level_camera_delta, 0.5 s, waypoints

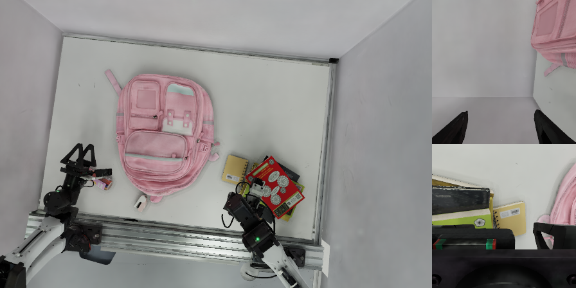R 78 1034 -155, -13 95 28, -88 -24 40, 83. L -449 971 28, 30 -2 95, 0 100 2, 78. Camera 1174, -1 100 4, 100 1 0

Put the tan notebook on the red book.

R440520535497487474505 L467496509502489500501
